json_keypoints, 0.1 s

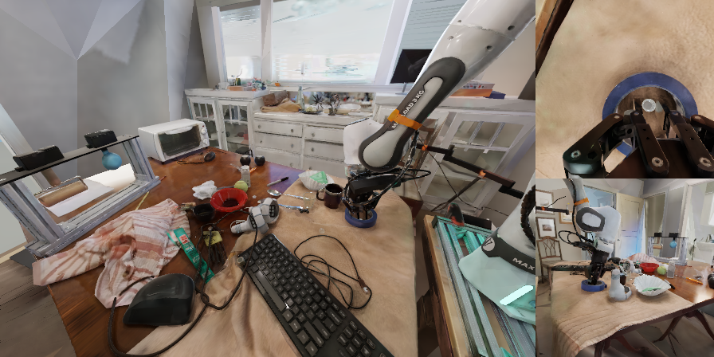R 335 -67 31, -26 7 -96, 84 51 -19, 24. Camera 360 544 498, 46 -73 -51, -85 -52 -2
{"arm": {"points": [366.8, -75.6, 146.3, 316.9, -78.3, 35.0, 353.5, -55.8, 26.7]}}

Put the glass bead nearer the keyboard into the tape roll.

{"arm": {"points": [366.7, -75.8, 146.7, 316.7, -78.6, 35.4, 353.8, -55.8, 27.0]}}
